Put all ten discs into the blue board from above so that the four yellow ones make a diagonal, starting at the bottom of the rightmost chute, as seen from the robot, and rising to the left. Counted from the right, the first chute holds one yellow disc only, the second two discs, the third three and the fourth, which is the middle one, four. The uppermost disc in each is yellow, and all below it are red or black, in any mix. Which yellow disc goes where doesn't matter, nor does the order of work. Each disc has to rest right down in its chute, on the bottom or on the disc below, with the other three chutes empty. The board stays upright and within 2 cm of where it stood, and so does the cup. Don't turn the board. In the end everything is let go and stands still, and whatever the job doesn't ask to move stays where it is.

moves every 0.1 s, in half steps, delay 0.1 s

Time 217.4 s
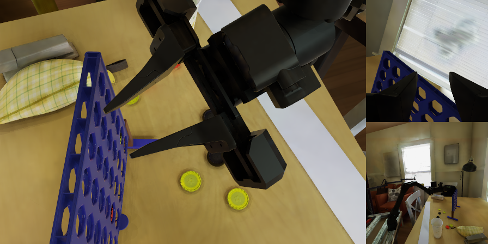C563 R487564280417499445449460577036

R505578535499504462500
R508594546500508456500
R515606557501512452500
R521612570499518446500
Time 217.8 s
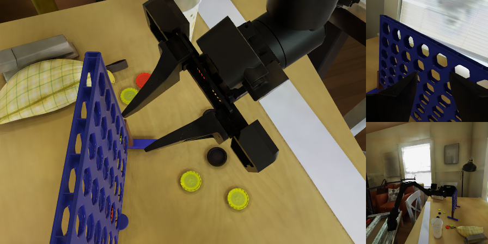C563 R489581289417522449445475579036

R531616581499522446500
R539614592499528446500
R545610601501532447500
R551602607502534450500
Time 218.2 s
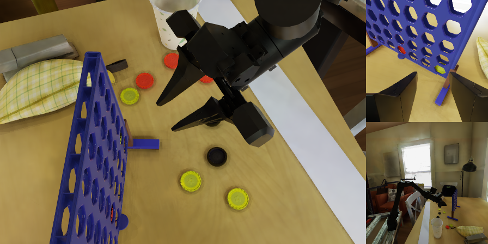C563 R496603306423552463454495588036

R554592609504536454500
R556582605505538459500
R556566598506536466500
R552554589505534473500
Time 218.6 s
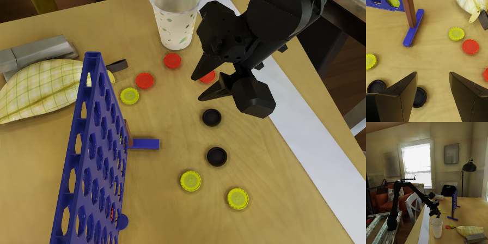C563 R507620327436575484478502598036

R544542572506528478500
R531526553505522484500
R520514533503512490500
R508506514
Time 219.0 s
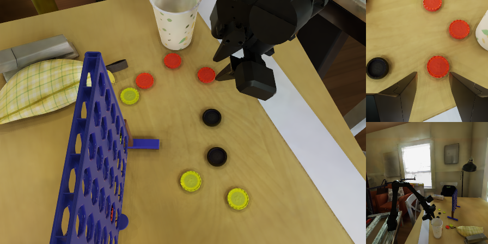C563 R515627341445584498496500600036

hold
hold
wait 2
R494502499499500502507
R488506500500500500507
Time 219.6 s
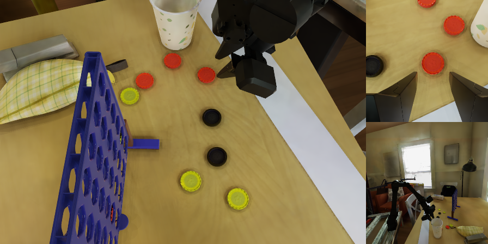C563 R515627342446584499498500600037

R486508501
R487506499
R488506500
R490506501
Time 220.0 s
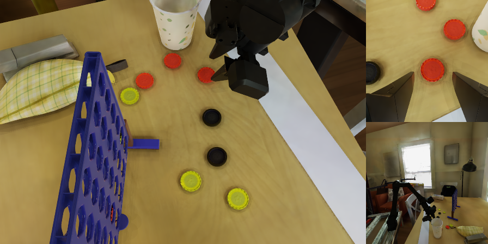C563 R513629342446584499498500600043

R491504499
R489504498
R492502498
R494504499
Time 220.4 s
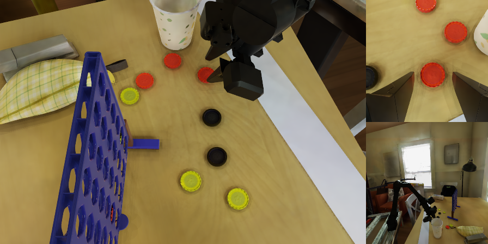C563 R511630342446584499498500600043

R496508500
R496508500
R497510501
R496510500
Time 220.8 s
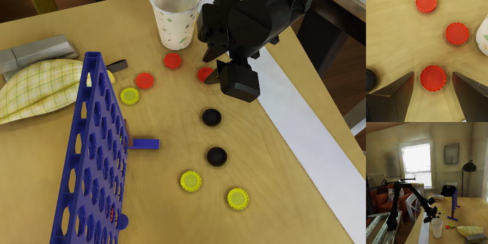C563 R510631342446584498498500600043

R497510501
R497508498
R497508501
R497504501
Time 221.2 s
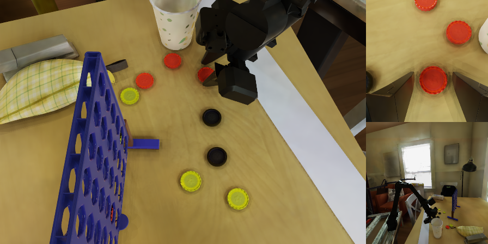C563 R509633342446584499498500600043

hold
hold
hold
R500502500500500500495
R500500500500500500495
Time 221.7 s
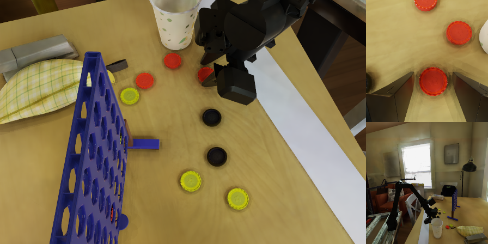C563 R509633342446584498498500600042

R502500501500500500493
R501500498500500500493
R501500498500500500495
R500500500500500500494
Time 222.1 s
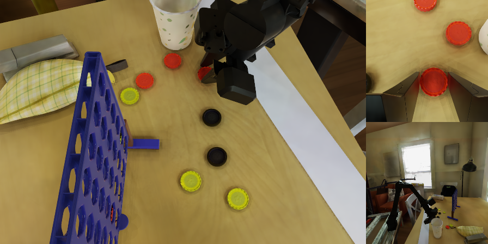C563 R509633342446584499498500600031

R499490502500500500495
R500482500500500500495
R503482499499494506506
R508488498496486511500
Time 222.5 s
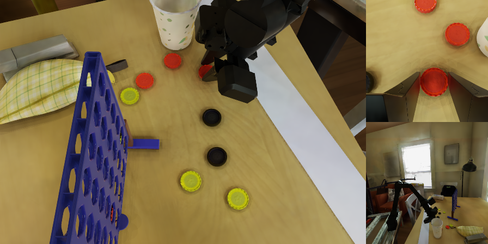C563 R509631342446584498497500600029

R510492499496484514500
R508490498496484514500
R510490499496484514500
R510490499498484515500
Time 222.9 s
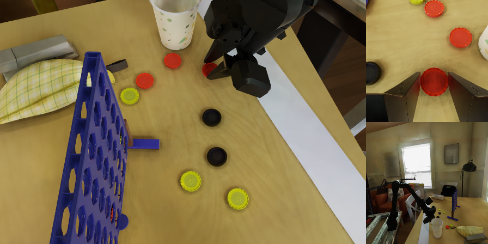C563 R511629341439578489486503599029

R508492498498486515500
R508490498498486515500
R510490499497486517500
R511490497497486517500
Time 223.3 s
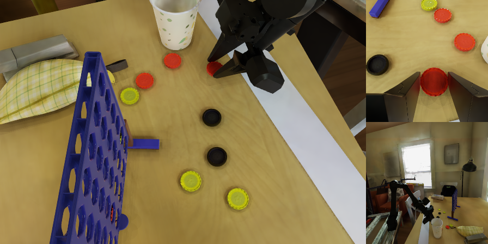C563 R513627341433572481475502597029

R510490499497486517500
R508490498497486517500
R505494499498492511500
R501496498
